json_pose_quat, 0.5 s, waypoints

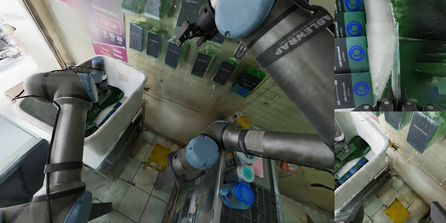R 370 -353 435, 48 3 -88, 2 -100 -2, 88. L 791 44 -214, -10 10 -99, 71 70 0, 9. Camera -59 -40 663, 49 -36 -80, -37 -91 19
{"right": {"position": [0.370, -0.353, 0.435], "rotation": [0.011, -0.969, -0.010, -0.247], "gripper": 0.088}, "left": {"position": [0.791, 0.044, -0.214], "rotation": [0.065, -0.386, -0.920, -0.025], "gripper": 0.009}}

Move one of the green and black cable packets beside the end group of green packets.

{"right": {"rotation": [0.010, -0.969, -0.011, -0.246]}, "left": {"position": [0.792, 0.042, -0.222], "rotation": [0.068, -0.385, -0.920, -0.024], "gripper": 0.001}}
